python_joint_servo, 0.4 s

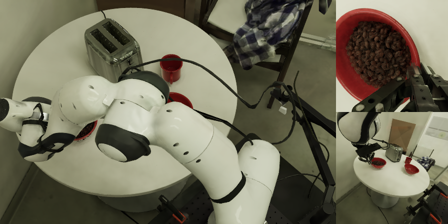R joints 24 49 -1 -88 -25 129 34, 644 205 63, 4 -34 -94, -10 94 -34, 8. Camera -110 361 1295, 39 -35 -85, -68 -73 -1
arm.servo_j([0.419, 0.862, -0.023, -1.539, -0.434, 2.256, 0.601])
arm.gripper.move(0.008)

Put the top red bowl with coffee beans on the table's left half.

arm.servo_j([0.418, 0.891, -0.024, -1.507, -0.411, 2.256, 0.585])
arm.gripper.move(0.000)
